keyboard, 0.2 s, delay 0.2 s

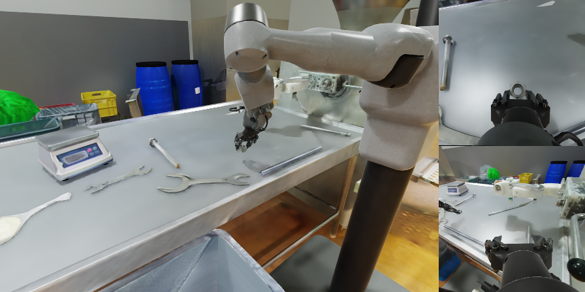R 733 236 1181, -72 58 37, 46 1 89, 89. L 99 437 939, -17 82 54, 96 0 30, 46. Camera 506, 0 41 91, 100 1 0

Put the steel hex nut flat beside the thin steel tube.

L> d22 s4 x46
